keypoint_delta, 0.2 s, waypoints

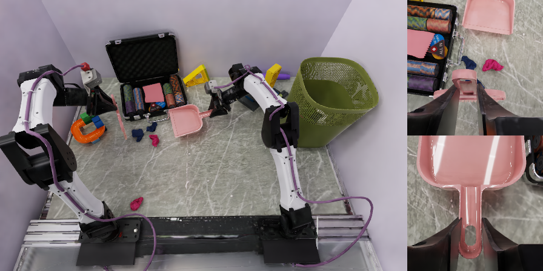R 46 767 578, -82 54 -19, -25 -5 97, 26. L -303 625 502, 83 42 36, 40 0 -92, 22. Camera 858, 2 86 52, 100 -2 0

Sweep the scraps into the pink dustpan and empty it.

R502499500496502526509505476 L501499500490501521507501481
